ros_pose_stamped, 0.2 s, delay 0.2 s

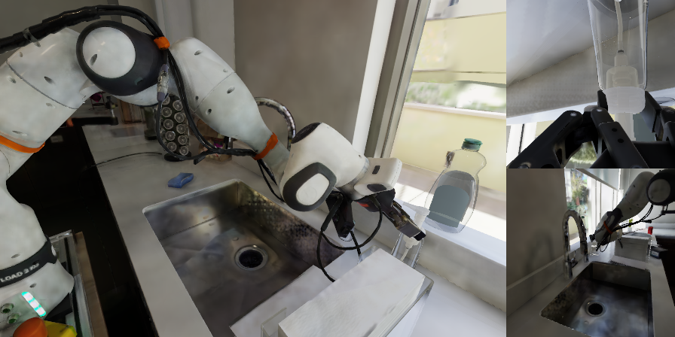R 708 -497 131, 54 -55 -64, 71 70 -1, 37. Camera 153 -600 475, 57 71 -41, 78 -63 0
pose: {position: {x: 0.7084, y: -0.4966, z: 0.1308}, orientation: {x: 0.346, y: 0.836, z: -0.169, w: 0.391}}
gripper: {position: 0.0374}

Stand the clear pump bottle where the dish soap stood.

pose: {position: {x: 0.7162, y: -0.5014, z: 0.1324}, orientation: {x: 0.348, y: 0.825, z: -0.173, w: 0.410}}
gripper: {position: 0.0072}
